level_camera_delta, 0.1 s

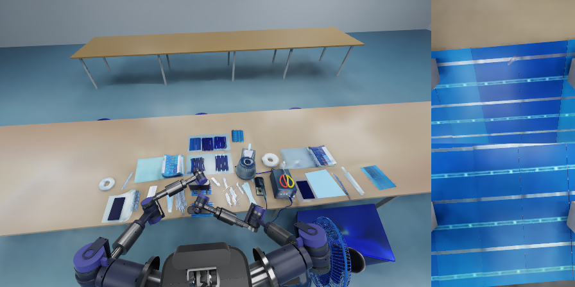R -124 1302 515, 1 93 37, 100 0 -1, 90. L -141 1302 654, 0 100 1, -100 0 1, 89. Camera 1320, -1 74 67, 100 2 0

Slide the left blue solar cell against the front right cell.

R500500505500500499499 L502500495499501500501
